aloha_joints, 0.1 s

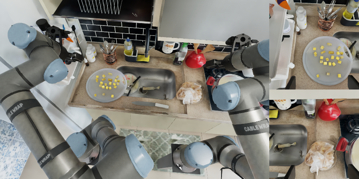R joints -72 -53 -112 -76 81 17, 377 -363 431, 50 1 -87, -1 -100 -1, 88. L joints -45 -53 -111 -86 69 40, 377 360 415, 48 -3 -88, 1 -100 4, 88. Camera -99 10 970, 51 3 -86, 7 -100 1
[-0.780, -0.934, -1.942, -1.496, 1.204, 0.706, 1.00, -1.251, -0.930, -1.949, -1.333, 1.420, 0.291, 1.00]

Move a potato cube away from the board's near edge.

[-0.804, -0.938, -1.953, -1.485, 1.222, 0.685, 0.54, -1.251, -0.930, -1.949, -1.333, 1.420, 0.291, 1.00]
